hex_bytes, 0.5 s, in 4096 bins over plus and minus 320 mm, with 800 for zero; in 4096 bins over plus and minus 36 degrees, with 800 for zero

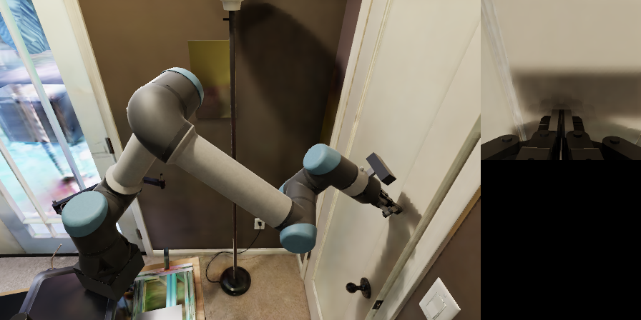R 418 526 520, 82 57 0, 0 0 -100, 1. Camera 1799, 0 58 82, 100 0 0

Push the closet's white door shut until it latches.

8177FF81D8188047EEFFF
